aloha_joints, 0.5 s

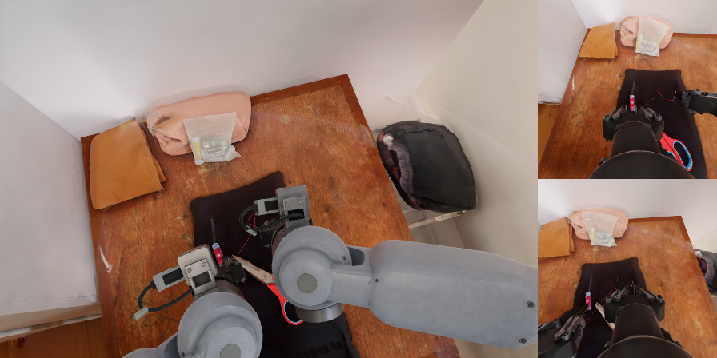R joints -16 61 -52 93 113 -15 66, 469 -63 44, 37 -2 -93, -5 -100 0, 13. L joints 23 -58 48 -99 -109 10 -77, 422 79 41, 37 5 -93, 12 -99 -1, 26. Camera 356 -8 752, 27 -8 -96, -26 -96 0
[0.402, -1.009, 0.842, -1.733, -1.908, 0.182, -1.337, 0.29, -0.274, 1.066, -0.913, 1.625, 1.977, -0.259, 1.156, 0.15]

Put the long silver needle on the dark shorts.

[0.417, -0.838, 0.906, -1.957, -1.796, 0.238, -1.256, 0.55, -0.167, 1.139, -0.947, 1.480, 1.916, -0.476, 0.965, 0.16]
